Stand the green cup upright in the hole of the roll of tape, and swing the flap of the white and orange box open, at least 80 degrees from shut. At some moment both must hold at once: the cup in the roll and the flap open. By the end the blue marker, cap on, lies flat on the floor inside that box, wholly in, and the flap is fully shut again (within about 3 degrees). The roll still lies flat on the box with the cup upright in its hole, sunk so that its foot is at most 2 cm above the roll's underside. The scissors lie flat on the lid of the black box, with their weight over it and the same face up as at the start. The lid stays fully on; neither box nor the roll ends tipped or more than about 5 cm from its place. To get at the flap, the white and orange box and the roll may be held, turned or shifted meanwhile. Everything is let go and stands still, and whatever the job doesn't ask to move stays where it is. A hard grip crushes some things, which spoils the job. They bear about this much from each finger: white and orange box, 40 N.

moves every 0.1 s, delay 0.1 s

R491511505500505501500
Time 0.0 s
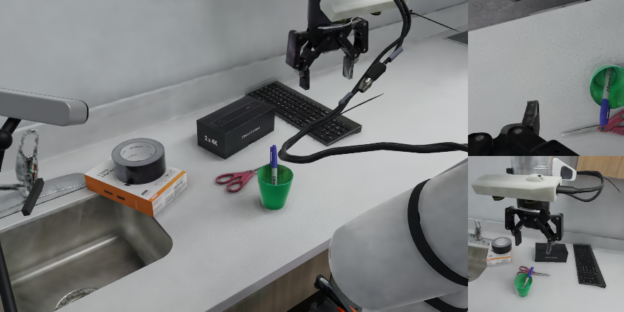C534 R545590441507600499408506461082e576518326

R483523509500510501500
R477531513500511502500
R487517508501506501500
R489514506501505501500
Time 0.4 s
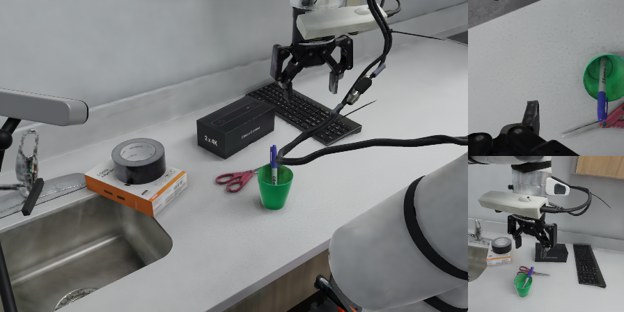C534 R539599444505600498404505473082e573516331

R486519506501509501500
R479531511501511502500
R487519509500506501500
R490515506500505501500
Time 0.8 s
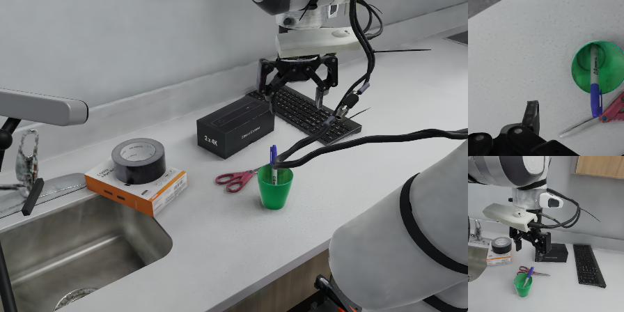C534 R533608447504600498401503484082e570515337

R486519507501508502500
R482529509501509501500
R488521507501505501500
R492511505501504501500
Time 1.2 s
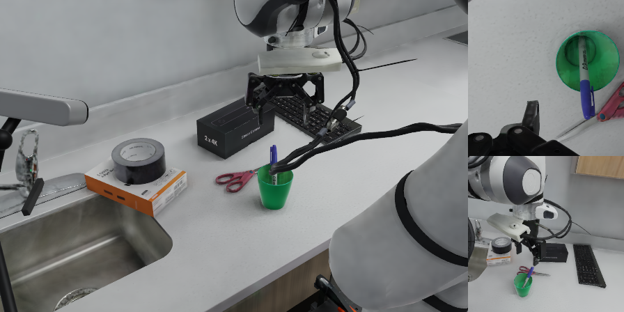C534 R527617450502600499400502494082e567514343

R493510504501505501500
R492515504500504501500
R492513504500503501500
R494507503500503501500
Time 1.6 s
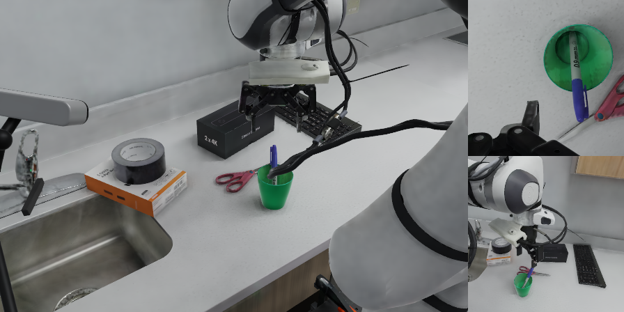C534 R525622452501600499400501500082e565513346

R495505502
R495507502500502500500
R495507503
R495506503501502501500
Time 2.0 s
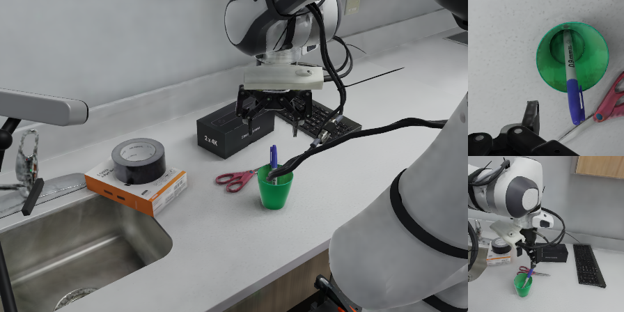C534 R523625453501600499400501503082e563513349

R495505503
R497503501
R498501500
hold
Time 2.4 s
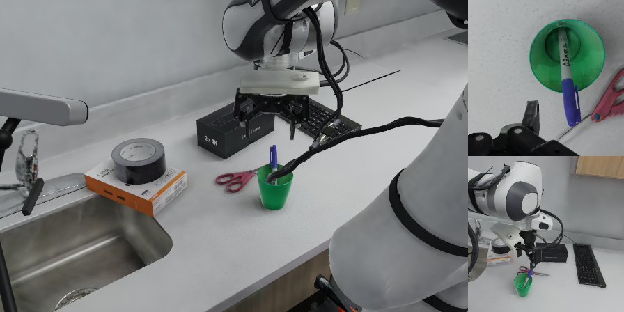C534 R522627454500600500400500505082e563513350

hold
R505513503
R511526507
R513529508500501500500
R507528506
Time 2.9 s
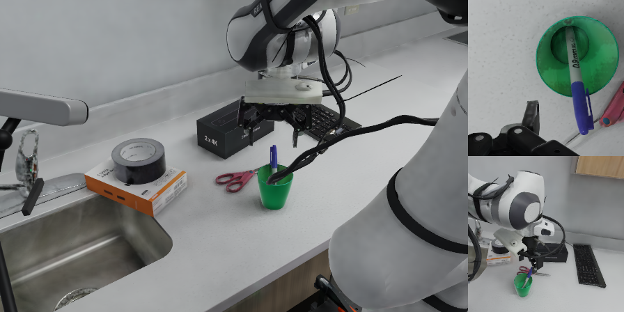C534 R525633455500600500400500505082e561513354

R502527502
R502525502
R501520498
R500513493
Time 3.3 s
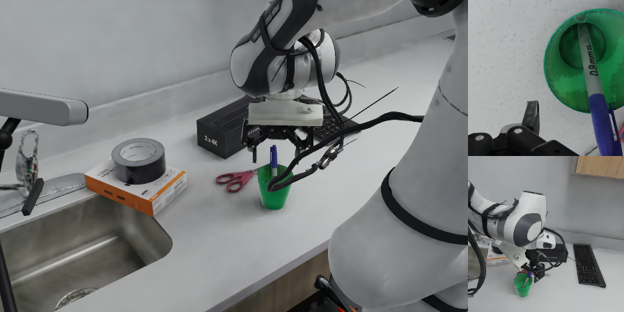C534 R526644456500600500400500506082e559514360

R500514490
R499510495
R499504495
R498500493
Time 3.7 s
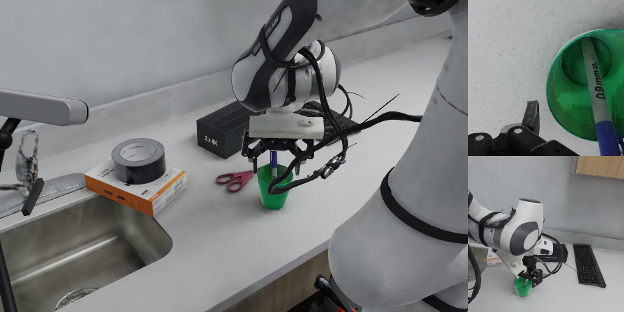C534 R527649453500600500400500506082e558514361

R499499490
R499499491
R500500493
R499501493
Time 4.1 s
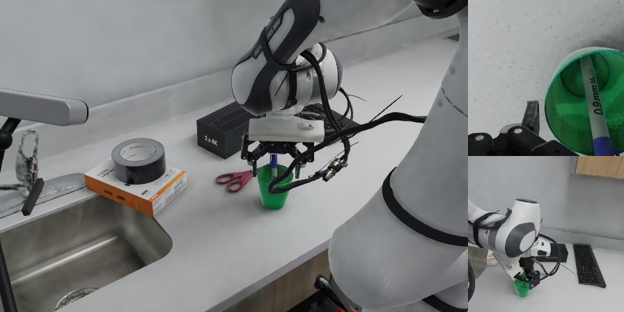C534 R526649450500600499400500506082e559514359

R500500493
R500499496
hold
hold
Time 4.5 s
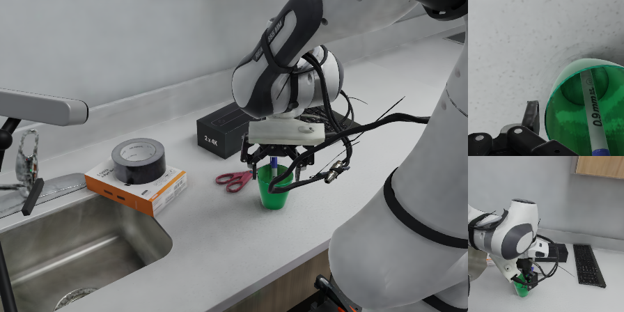C534 R526649448500600500400500506082e560513357

hold
R500500500500500500460
R500500500500500500460
R500500500500500500460
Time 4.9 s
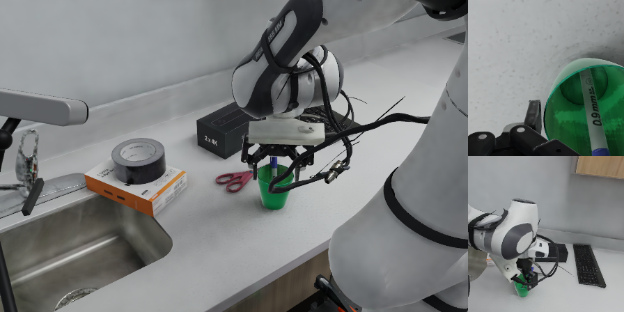C534 R526649448500600500400500506079e560513357

R500501500500500500460
R500501500500500500460
R500501500500500500460
hold
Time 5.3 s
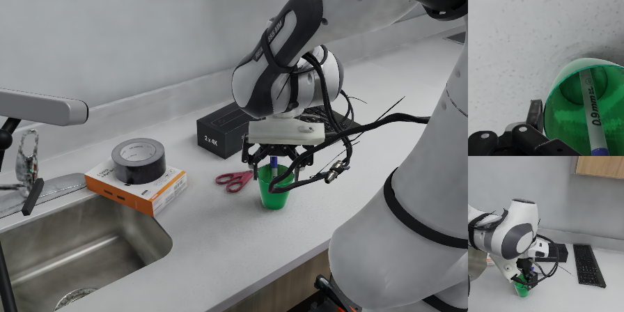C534 R526649448500600500400500506078e560513356

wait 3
R500479500500498500490
R500456500500497500490
R497440500499497500490
R494444499499496500490
R495473501
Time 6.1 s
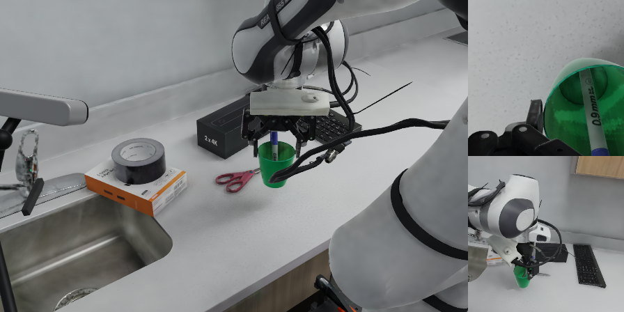C534 R525631448500600500400500502077e564513347

R499493500
R502502499
hold
R501496500
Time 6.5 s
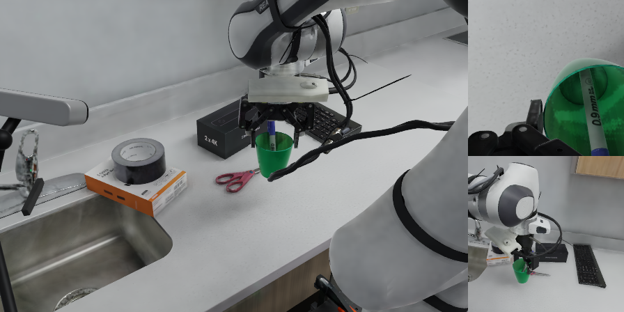C534 R524628448500600500400500500077e565513345

R501497499
R500499499
hold
R482488504500499500490
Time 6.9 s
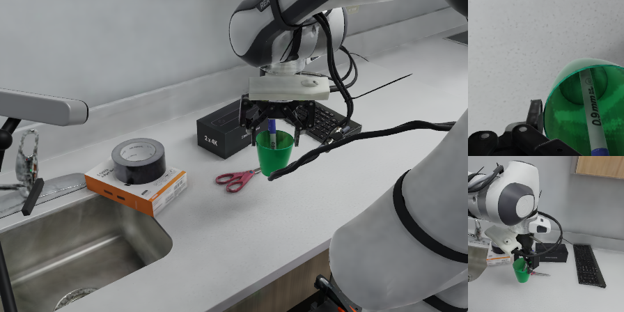C534 R524627448500600500400500500077e565513345

R465476508500497500490
R457478509499497499490
R464491508499498499490
R469499509500498500490
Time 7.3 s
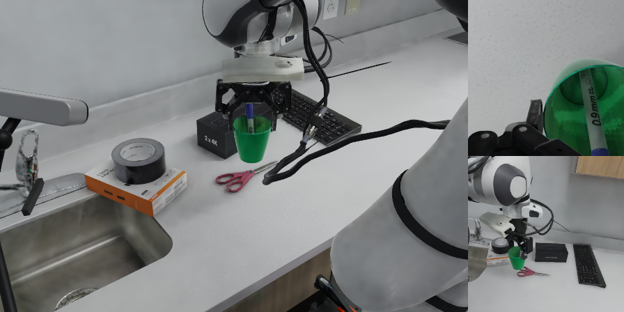C534 R511620451501600500400501496077e562513348

R466498508500498501490
R465498508500498500490
R466501508
R465501509499498500490
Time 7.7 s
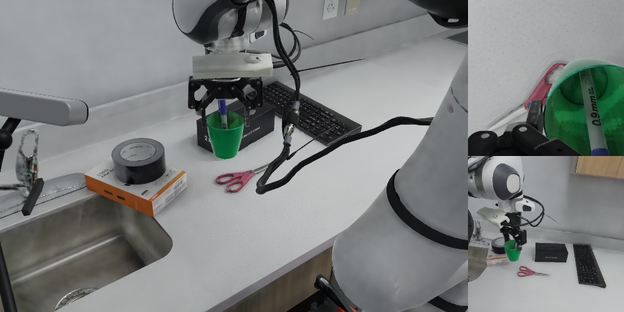C534 R497619454500600500400500493077e557514356

R466500508
R466500508500498500490
R466501508
R466501508500498500490
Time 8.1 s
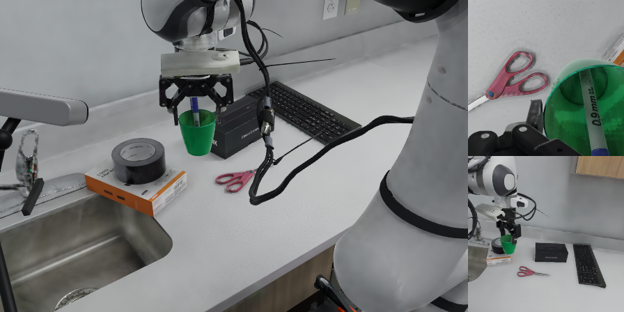C534 R483620457500600500401500489077e550515364

R467501509
R467501509500498499490
R466502508
R469502507500498500490
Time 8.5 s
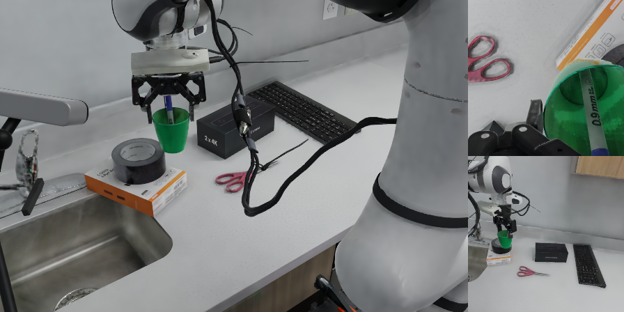C534 R469621461500600500401500486077e544518372

R481501505
R486501505
R485501503
R482502503500499499490
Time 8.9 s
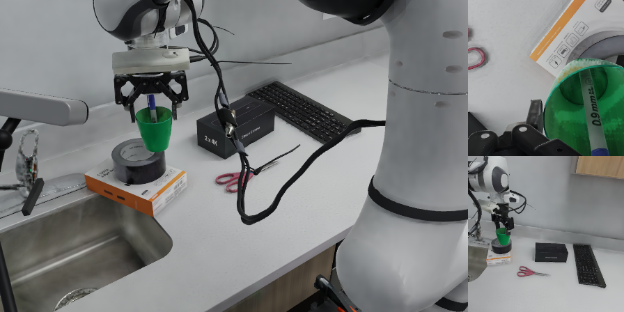C534 R460621463499600500401499485077e539521376

R487501503
R490499503
R492500502
R492501502
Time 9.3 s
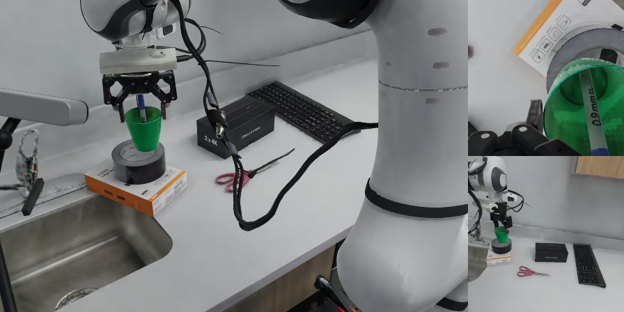C534 R455622464500600499401500484077e536523379

R492501502500499500490
R493500502
R494501502
R496501501
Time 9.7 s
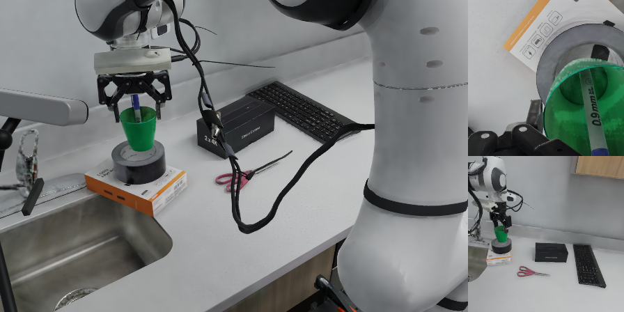C534 R452622465500600499402500483077e534524381

R498500500
hold
hold
hold
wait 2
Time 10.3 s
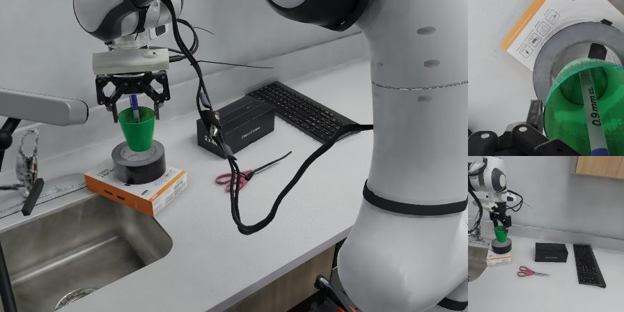C534 R451622465500600499402500483077e534525381

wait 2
R496514500
R493526500
R493524501
R498517502
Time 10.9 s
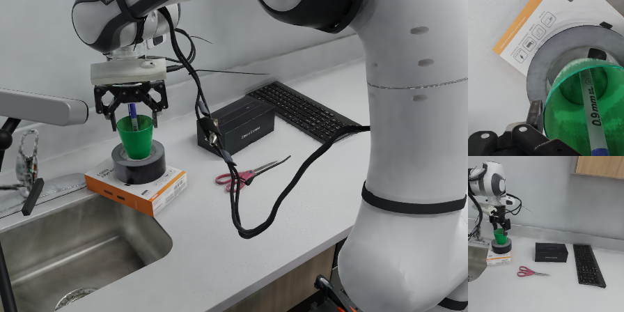C534 R450629464500600499402500483077e532526383

R501512501
R500517500
R498516501
R499509501
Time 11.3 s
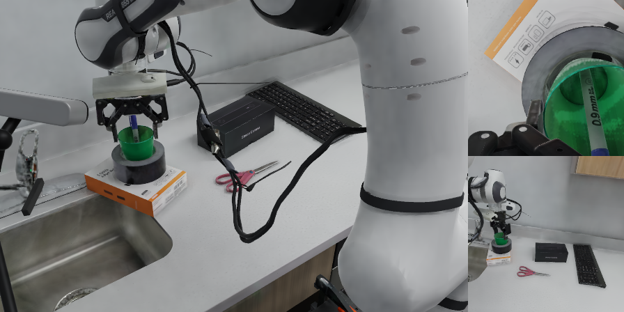C534 R450635465500600499402500483077e531528385

R499505501
R498504502
R495504503
R493502504
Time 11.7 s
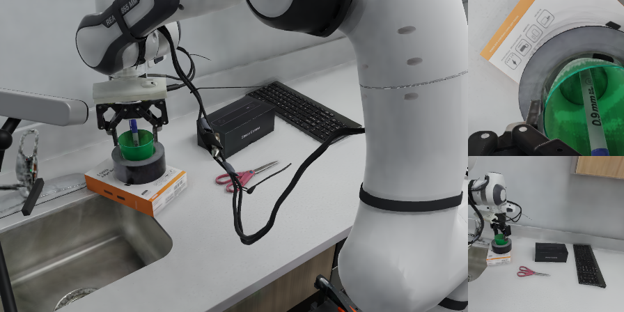C534 R449637465500600499402500483077e530528385

R495501503
R496501503
R495502504
R495502504
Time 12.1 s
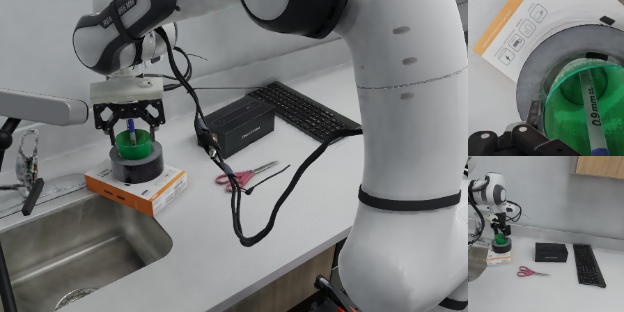C534 R447637466500600499402500483077e529530386

R497501502
hold
hold
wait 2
R500500500500500500514
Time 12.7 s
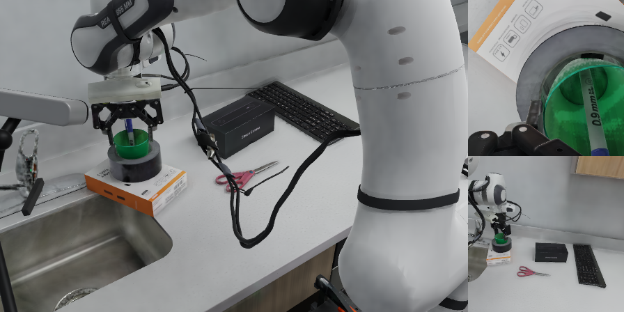C534 R447638467500600499402500483077e528530387

R500500500500500500505
R500500500500500500505
hold
hold
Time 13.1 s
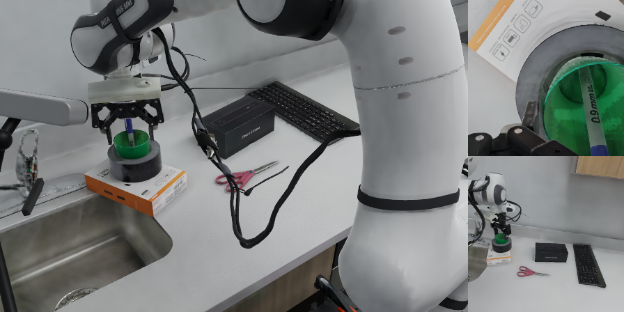C534 R446638467500600499402500483082e528530387

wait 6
R504488497501496500500
R509475494502492501500
R515479488503487502500
R519495485503484503500
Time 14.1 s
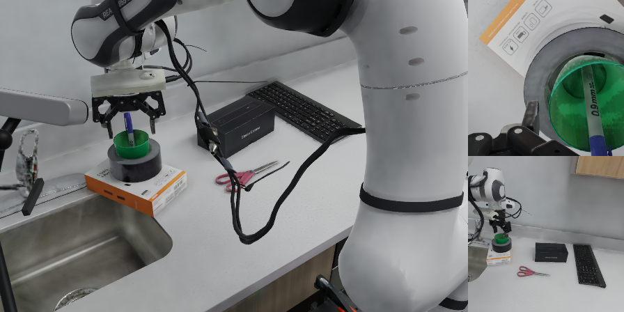C534 R449631465500600502404500474082e531527384

R518508485503483503500
R517504486504483503500
R517498485504484504500
R517500485503484504500
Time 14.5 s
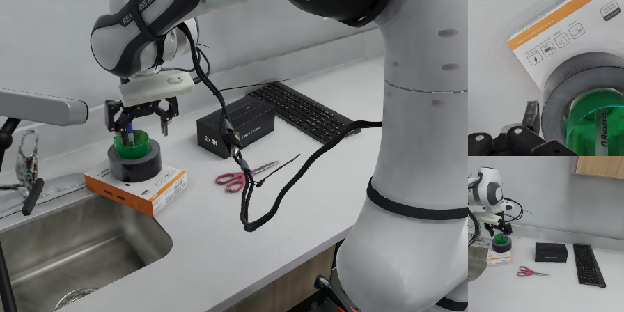C534 R456632459495600506413499450082e538521376

R518503486503483503500
R516502486503483503500
R510500491502491502500
R509499492502492502500
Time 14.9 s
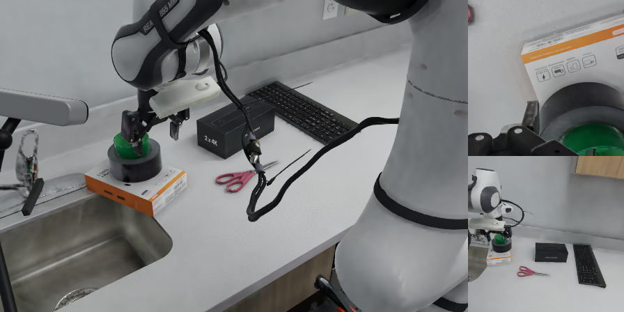C534 R463632453490599509427499431082e544517368

R508500493502489502500
R511501491502490503500
R507500495501495502500
R504500496501496501500
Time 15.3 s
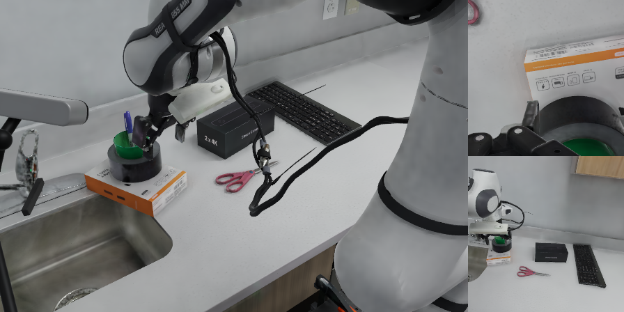C534 R467632450486599510437499422082e548516364

R504501496502494501500
R506500495502494501500
R506500495501495501500
R505500496501495501500
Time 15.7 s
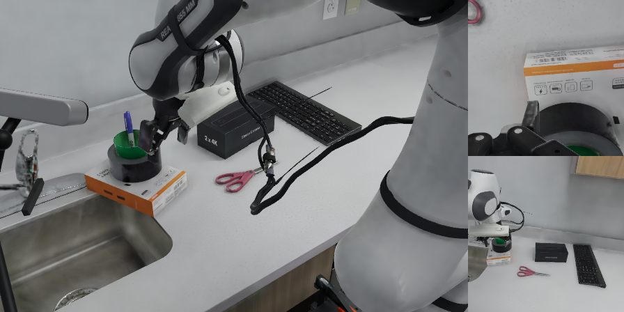C534 R469632448485598511443500418082e549515362

R505500496501495502500
R504500497501497501500
hold
hold
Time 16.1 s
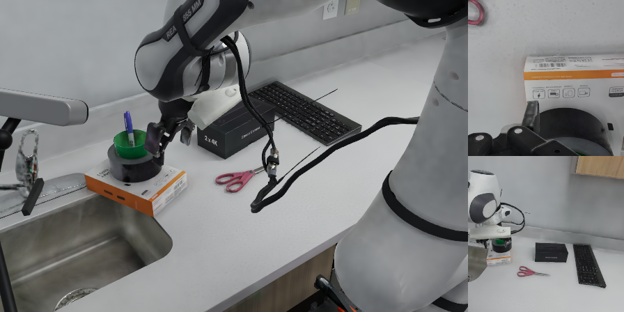C534 R471632447483598511448500415082e551514360

hold
hold
R504514504499499498460
R510527508497499496460
R510529510497499496460
